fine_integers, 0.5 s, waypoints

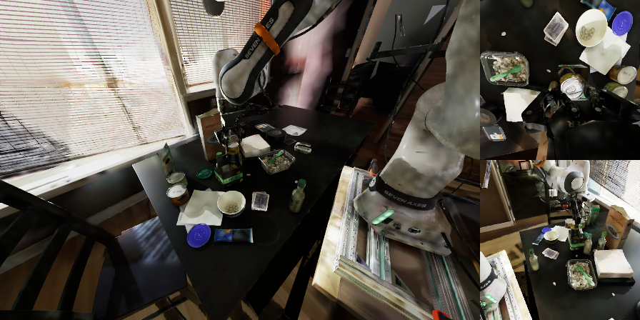R 557 91 211, -1 0 -100, 44 90 0, 54. Camera 193 497 541, 50 -63 -59, -80 -60 -4
55704,9132,21057,-7153,-30479,7,5411

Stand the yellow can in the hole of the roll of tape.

54711,7129,35057,-6993,-30598,53,1351
